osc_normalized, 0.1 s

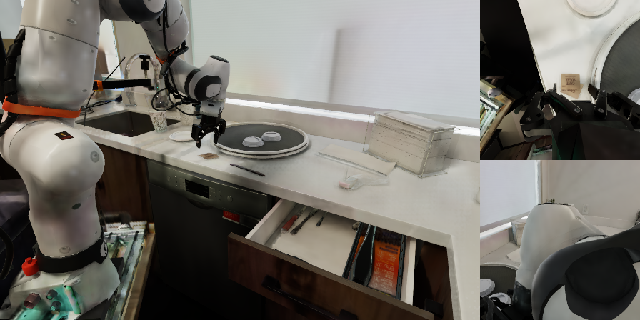R 275 559 54, -17 24 -96, 83 56 -1, 78. Camera 287 -493 432, 11 91 -39, 99 -12 0

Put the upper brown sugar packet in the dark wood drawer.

[-0.007, 0.007, -0.028, -0.003, 0.002, 0.005, -0.78]
